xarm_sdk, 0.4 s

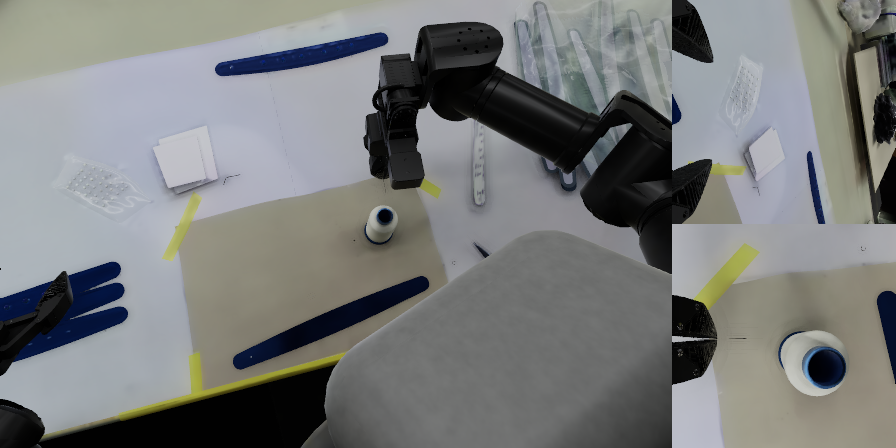R 423 -118 49, -15 4 -99, 20 98 1, 0. L 385 454 216, 77 -28 -58, -37 -93 -4, 92. Camera 155 63 860, 24 -8 -97, -30 -95 0
right.set_servo_cartesian([422.6, -118.4, 49.4, 179.6, -8.6, 168.8])
right.set_gripper_position(3)
left.set_servo_cartesian([385.2, 454.4, 215.7, -176.2, -54.6, -24.9])
left.set_gripper_position(850)

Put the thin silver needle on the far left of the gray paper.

right.set_servo_cartesian([427.4, -110.1, 121.5, 179.3, -8.1, 168.8])
right.set_gripper_position(0)
